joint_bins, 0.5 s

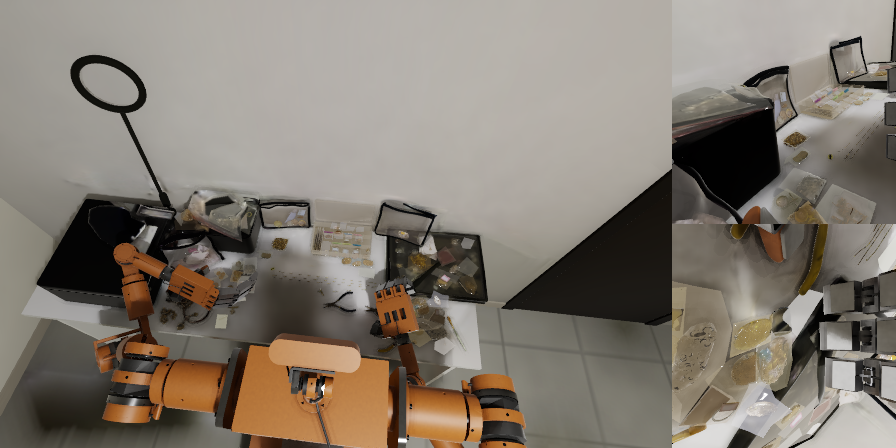R joints 81 -73 -124 -101 -122 23 97, 388 -235 26, 18 -35 -92, -78 52 -35, 51, tips -132 -52 132, -151 -109 132, -127 -136 130, -106 -163 117. L joints -97 -54 -118 86 -106 -135 -21, 413 424 151, 94 1 -34, 12 -94 33, 121, tips -132 38 143, -217 178 107, -192 209 104, -161 233 93. Camera -89 -36 1356, 53 4 -85, 10 -99 2

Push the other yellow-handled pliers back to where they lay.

127 130 130 126 129 126 129 112 128 128 128 128 128 128 128 128 128 128 128 128 128 128 128 128 128 128 128 255 128 128 128 128 128 128 128 128 128 128 128 128
